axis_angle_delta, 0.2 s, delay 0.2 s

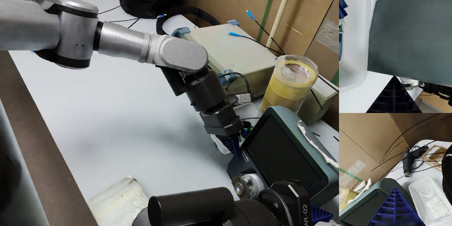R 420 -289 274, 89 -31 -33, -45 -70 -55, 0. L 477 -71 103, 14 -71 -69, 2 -69 72, 0. Camera 126 -262 718, 36 52 -78, 82 -57 0

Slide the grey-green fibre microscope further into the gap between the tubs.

right position: 0.0 0.0 0.0; rotation: 0.25 -0.94 -0.24 0.1
left position: -0.7 0.1 0.0; rotation: 0.01 0.57 -0.82 0.5
